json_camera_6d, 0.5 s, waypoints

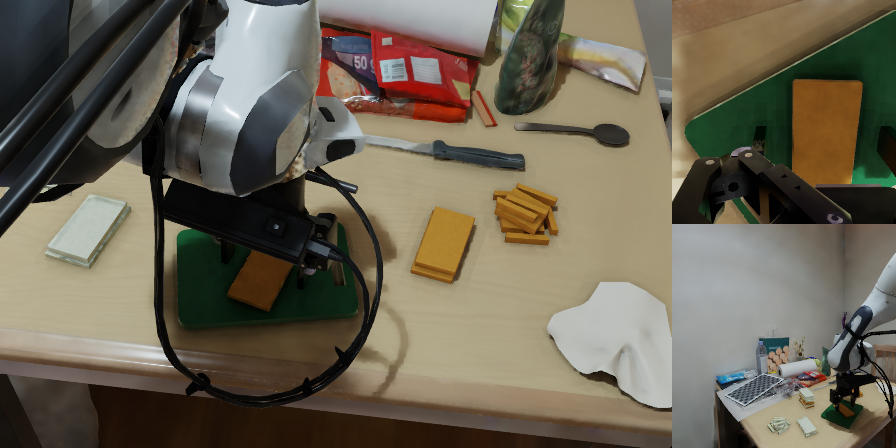R -76 48 904, -7 67 74, -94 -30 18, 82. Camera 743, 8 -65 -75
{"arm": {"position": [-0.076, 0.048, 0.904], "rotation": [-0.347, 0.676, -0.650, -0.935, -0.303, 0.184], "gripper": 0.082}}

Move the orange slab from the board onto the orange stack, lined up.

{"arm": {"position": [-0.075, 0.046, 0.913], "rotation": [-0.342, 0.690, -0.638, -0.936, -0.309, 0.168], "gripper": 0.082}}
